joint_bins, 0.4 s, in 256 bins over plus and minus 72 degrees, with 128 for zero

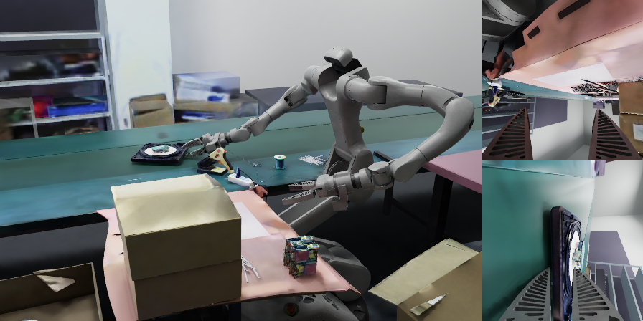R joints -112 -63 9 -107 -12 -36 -13, 503 -635 33, 83 -44 -34, 30 -16 94, 39. L joints 163 49 -38 -133 138 20 17, 314 230 123, 77 -56 -32, 58 81 -2, 119. Camera 1006 1629 822, -32 -88 -34, -94 34 0

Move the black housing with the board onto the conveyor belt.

110 132 141 113 126 122 127 85 128 128 128 128 128 128 128 254
